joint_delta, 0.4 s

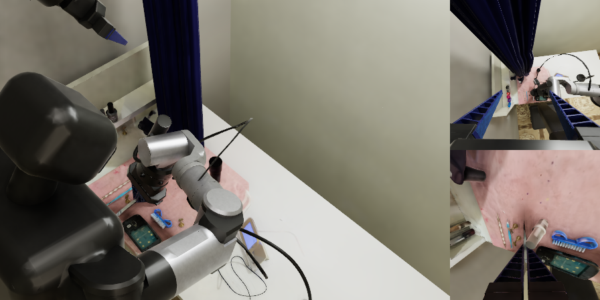R joints -78 -13 71 -74 -83 65 -18, 284 162 37, -11 38 -92, -2 -93 -38, 7. L joints 16 129 83 -103 118 96 46, 344 219 539, 58 -9 -81, -15 -99 0, 103. Camera -113 -574 1208, 45 45 -77, 71 -70 0

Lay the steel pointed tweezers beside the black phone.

R491502527519474474477493
